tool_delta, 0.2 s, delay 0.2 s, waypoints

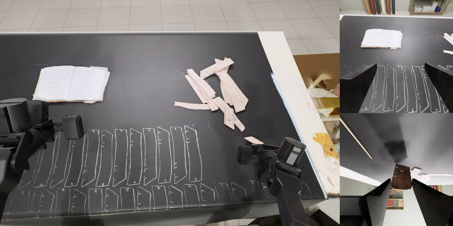R 320 770 329, 2 66 75, -100 -2 4, 36. L -326 569 326, -3 65 76, 100 -1 5, 86. Camera 851, 0 85 52, 100 0 0

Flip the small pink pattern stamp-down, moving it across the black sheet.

R533501501501517500497 L500500500
